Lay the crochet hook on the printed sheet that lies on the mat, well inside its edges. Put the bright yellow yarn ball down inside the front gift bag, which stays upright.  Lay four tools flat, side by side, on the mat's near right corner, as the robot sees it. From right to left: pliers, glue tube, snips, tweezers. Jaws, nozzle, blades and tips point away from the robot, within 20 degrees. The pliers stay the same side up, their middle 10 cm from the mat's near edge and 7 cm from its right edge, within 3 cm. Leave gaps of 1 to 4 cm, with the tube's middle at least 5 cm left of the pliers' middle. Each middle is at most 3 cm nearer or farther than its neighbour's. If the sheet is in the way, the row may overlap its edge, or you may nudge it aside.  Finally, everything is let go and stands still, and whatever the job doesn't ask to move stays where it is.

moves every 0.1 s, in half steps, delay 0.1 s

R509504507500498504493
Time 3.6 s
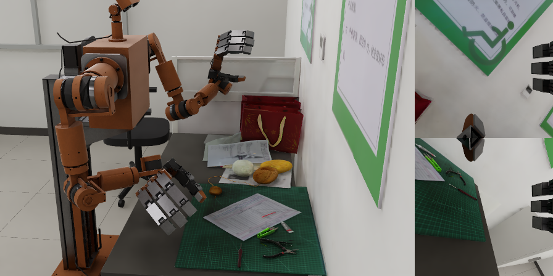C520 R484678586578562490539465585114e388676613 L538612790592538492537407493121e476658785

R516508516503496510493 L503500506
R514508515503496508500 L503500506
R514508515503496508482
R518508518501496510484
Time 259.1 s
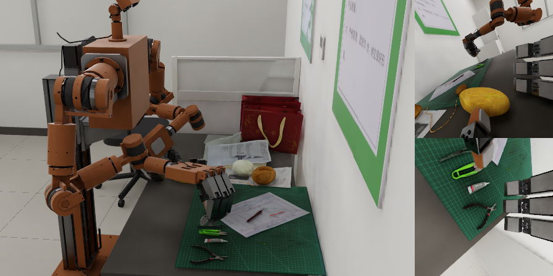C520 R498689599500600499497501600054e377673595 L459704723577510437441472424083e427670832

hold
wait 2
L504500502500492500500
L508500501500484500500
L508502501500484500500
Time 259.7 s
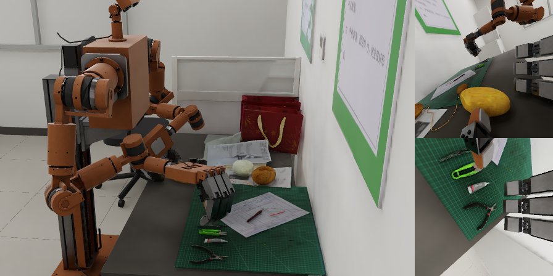C520 R498689599500600499497501600054e377673595 L460704723579511440444472422083e426670833

L508502499500492500493
L508502497500498500493
L508500497
L506500497
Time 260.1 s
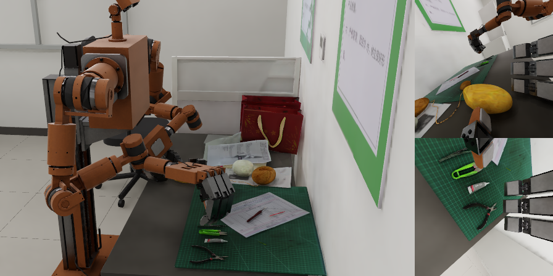C520 R498689599500600499497501600054e377673595 L461705723582511444448473419076e424670834

L506500497e515498506
L506500497e517496506
L506500497
L504500498
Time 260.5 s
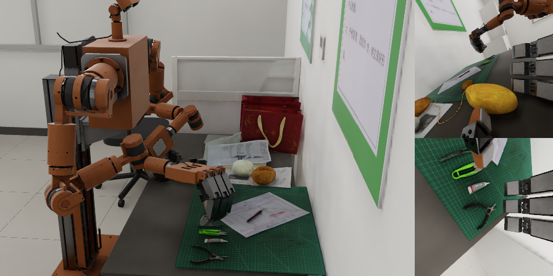C520 R498689599500600499497501600054e377673595 L463705723582511445449473419076e426670834

L502502498500500500494
L502504498500500500494
hold
L500502498500500500492
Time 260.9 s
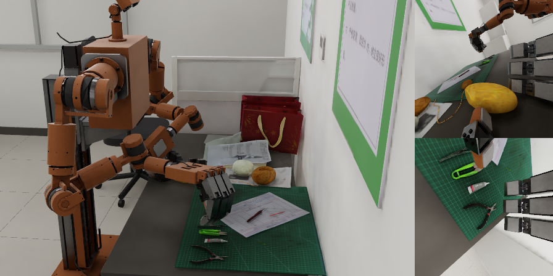C520 R498689599500600499497501600054e377673595 L463706723582512444449473419069e426670834

L500504498500500500493
L500504498e509496509
Le511494511
L502500498498500500491
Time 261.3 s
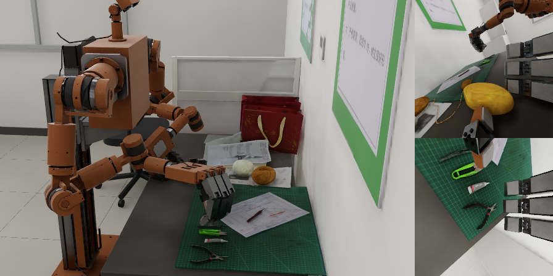C520 R498689599500600499497501600054e377673595 L463706722582511445449473418061e427669834

L500502498498500500491
L498500498500500500490
L498500496500500500486
hold
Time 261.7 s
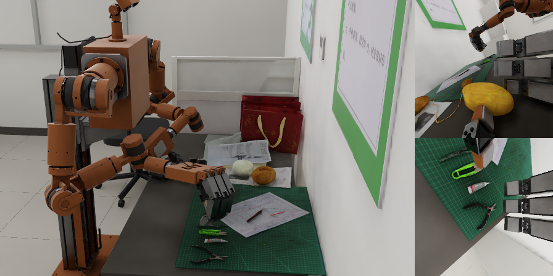C520 R498689599500600499497501600054e377673595 L463707722583512445449473418038e427669835

hold
hold
hold
hold
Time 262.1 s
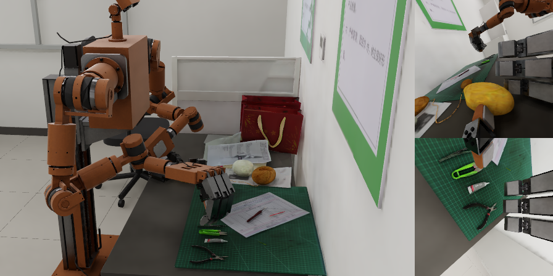C520 R498689599500600499497501600054e377673595 L463707722583511445449473418039e427669834

hold
L500494500
L500488500
L500480500
L500474500
L500474500
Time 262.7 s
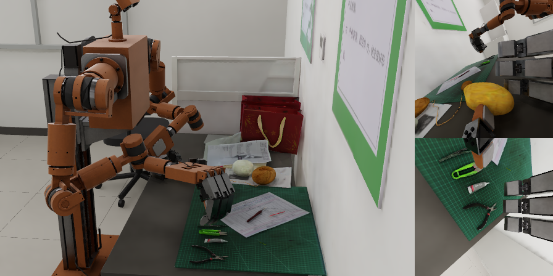C520 R498689599500600499497501600054e377673595 L463704722583512445449472418038e428669834

L500474500
L500472500
L500472500e521494510
L500474500e521494510
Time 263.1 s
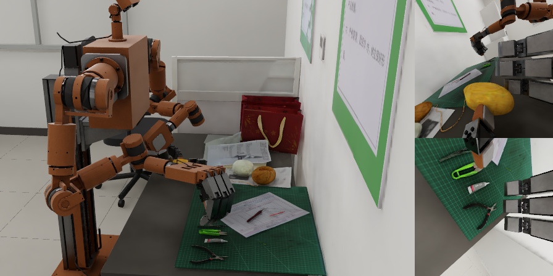C520 R498689599500600499497501600054e377673595 L463698722583512445449472418038e429669835

L502474500
L500474498
L498484500
L500496500
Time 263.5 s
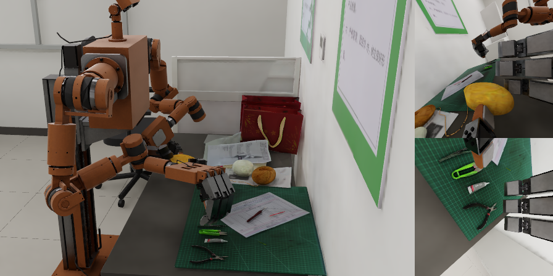C520 R498689599500600499497501600054e377673595 L463693722582512445449472419038e432668836

hold
hold
L510494503498498500500
L523490504498494502500
L527490503496492504500
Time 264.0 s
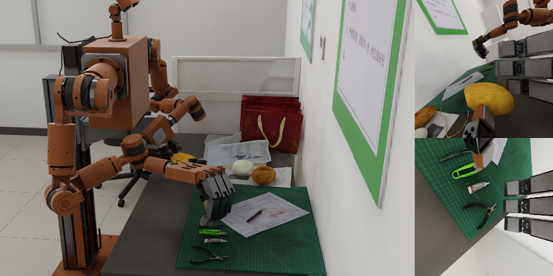C520 R498689599500600499497501600054e377673595 L464692722583512445450471418038e433668836

L527490503496492504500
L527490503496492504500
L527490503496492504500
L527490503496490504500e511494509
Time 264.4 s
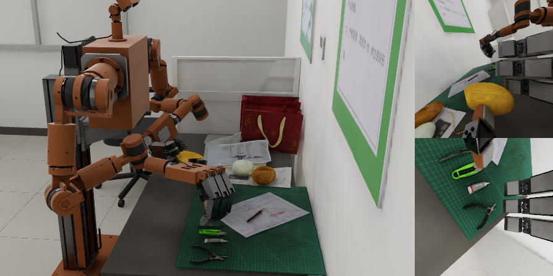C520 R498689599500600499497501600054e377673595 L470690722586513450456468416038e434668836

L527490503497490506500e511494511
L527490505496492504500
L525490503496492504500
L527492503496492504500
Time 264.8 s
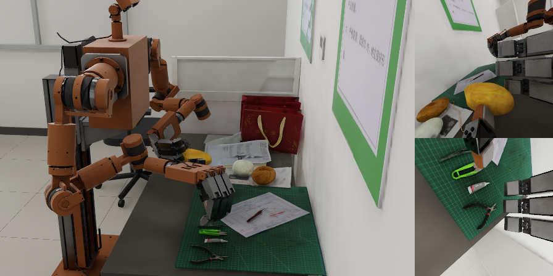C520 R498689599500600499497501600054e377673595 L475688723588515455463464414038e435667837

L527490503496492504500
L527490503496490504500
L527490503496490504500
L527490503496492504500
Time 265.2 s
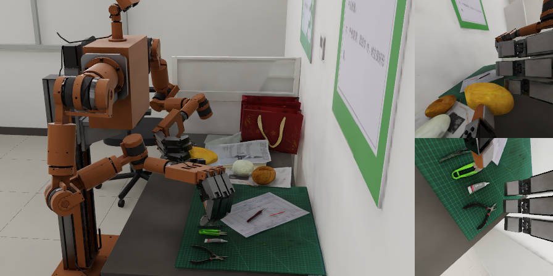C520 R498689599500600499497501600054e377673595 L481686724590517461470462413038e436667837

L527490503496492504500
L527490503497492506500
L518492502498494504500e511496505
L518492502498494502500
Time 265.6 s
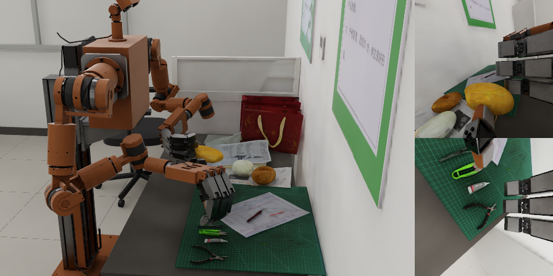C520 R498689599500600499497501600054e377673595 L486685725592520466476459412038e437667837

L525492503496492502500
L527490503496492504500
L527490503496492504500
L527488503496492504500
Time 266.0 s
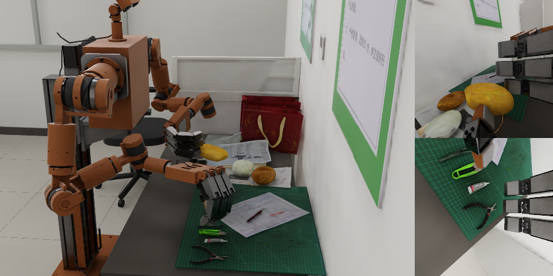C520 R498689599500600499497501600054e377673595 L491683725593522470482456412038e438667837

L527488503496490504500
L528490503496490504500
L518494502498494504500
L518492502498494504500
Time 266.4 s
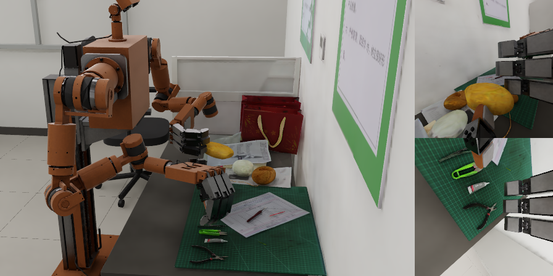C520 R498689599500600499497501600054e377673595 L496681726594524476489454412038e439667836

L525490503496492504500
L527490503496492504500
L527490503496492504500
L528488503496492504500
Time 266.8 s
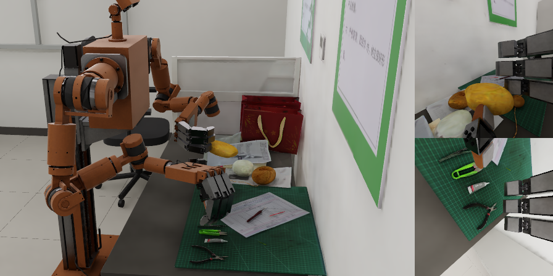C520 R498689599500600499497501600054e377673595 L501679727594527481496452412038e440668835

L527490503496492504500
L527490503496490504500
L518492502498494502500
L518492502498494502500
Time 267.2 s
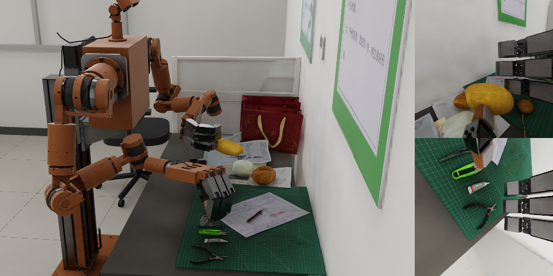C520 R498689599500600499497501600054e377673595 L506677727594530486503450413038e441668834

L523492504496492504500
L527490503496492504500
L528490503496492504500
L528488503496490504500
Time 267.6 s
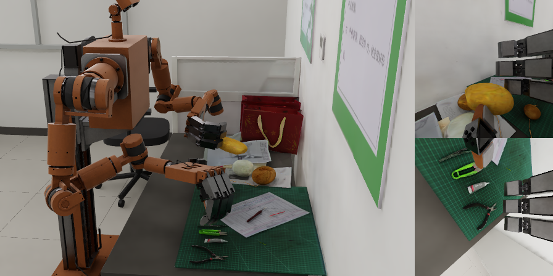C520 R498689599500600499497501600054e377673595 L511676728594532490509449414038e442668833

L527488503496490504500
L527490503496492504500
L518492502496496502500
L518492502496494502500
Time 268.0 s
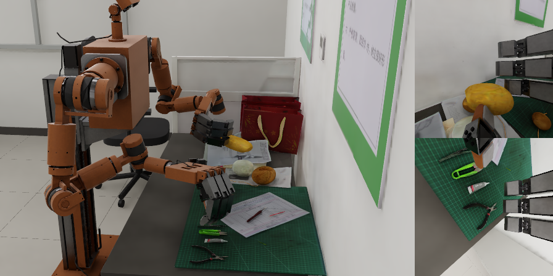C520 R498689599500600499497501600054e377673595 L517673729593535495516447417038e444669831

L523492504496492504500
L527490503496492504500
L528490503496492504500
L528488503496490504500
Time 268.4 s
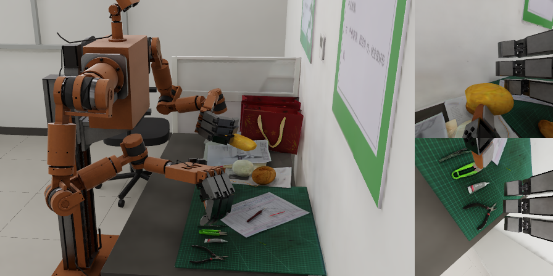C520 R498689599500600499497501600054e377673595 L521672729593538499521446419038e445669830

L527488503496490504500
L527490503496492504500
L518492502498494502500
L518492502498494502500
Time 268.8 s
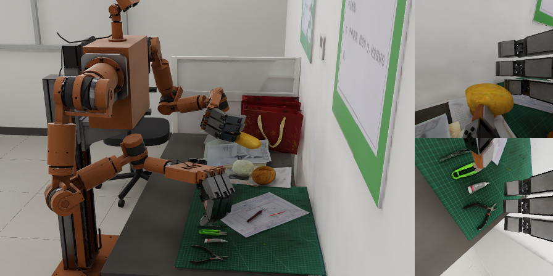C520 R498689599500600499497501600054e377673595 L526670730591541504528445421038e446669828

L525492503498492504500
L528488503496492504500
L528488503496492504500
L527490503496490504500
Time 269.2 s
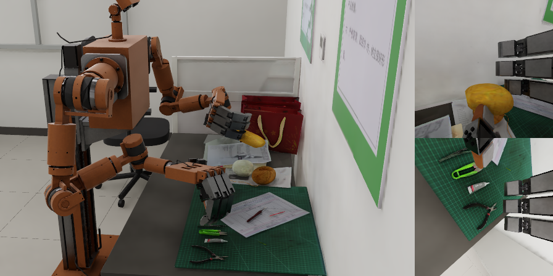C520 R498689599500600499497501600054e377673595 L531668731590544508534445424038e448669827

L527490503496490504500
L527490503496492504500
L520492502498494502500
L518492502498494502500
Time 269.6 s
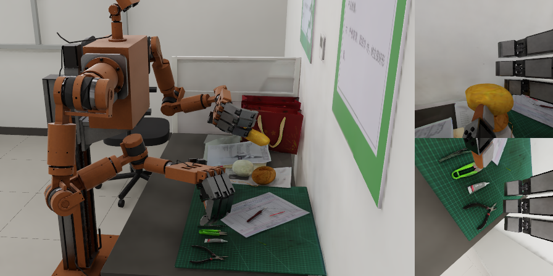C520 R498689599500600499497501600054e377673595 L536666731587547513541444428038e450669825

L523492504496492504500
L527490505496492504500
L527488505496492504500
L529488505496490504500e510502479
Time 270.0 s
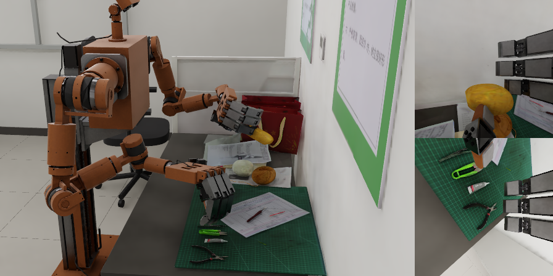C520 R498689599500600499497501600054e377673595 L542664732585550517547444432038e452669823

L529490505496490504500e508504477
L527490503496492504500
L516492502
L513492509498494502500
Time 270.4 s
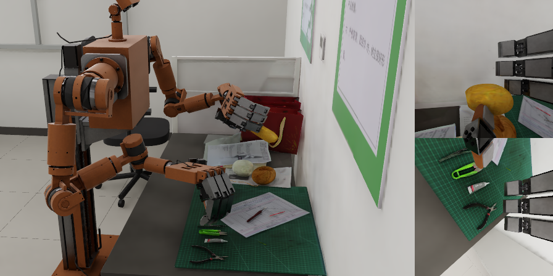C520 R498689599500600499497501600054e377673595 L547662733582553521552444436038e454669820

L516490514496492504500
L520488518494490505500
L520486518494490505500
L520488518494490505500
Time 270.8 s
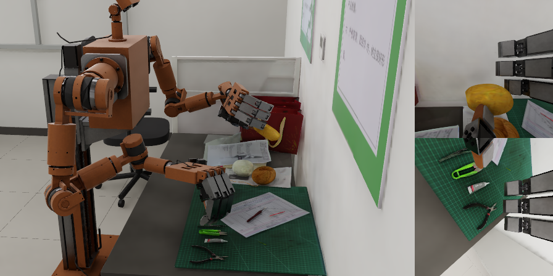C520 R498689599500600499497501600054e377673595 L550661736579556524558444440038e454669820

L520488516494492505500
L513490513496494504500
L510490515496494504500
L510490521494492505500
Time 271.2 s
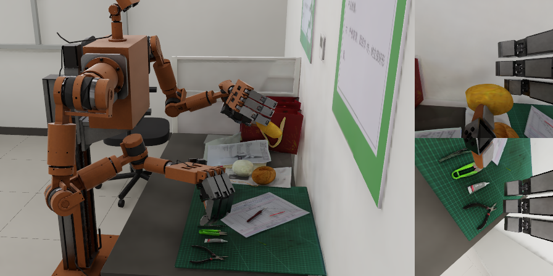C520 R498689599500600499497501600054e377673595 L553658739576560526563445445038e455668820

L513488525494492505500
L511488525494492505500
L511488523494492505500e497504494
L511490523494492505500e497504492
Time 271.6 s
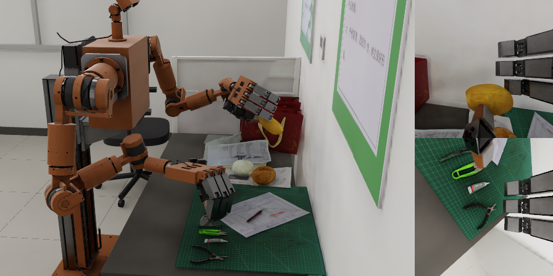C520 R498689599500600499497501600054e377673595 L556655744572564528568445452038e455668820

L511490523494492505500
L511490523494492505500
L511488525494492505500
L511488525494492505500
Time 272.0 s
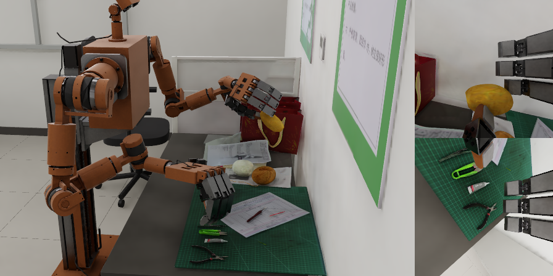C520 R498689599500600499497501600054e377673595 L558653748568567529572445458038e455669820

L511488525494492505500
L511490525494492505500
L511490525494492505500
L511490523494494505500
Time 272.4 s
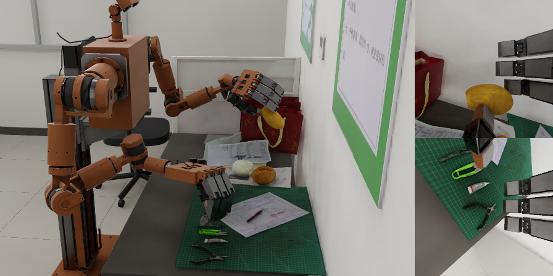C520 R498689599500600499497501600054e377673595 L561650754563571530577447465038e455669821

L511488523494492505500
L511488523494492505500
L511488525494492505500
L511488525494492505500
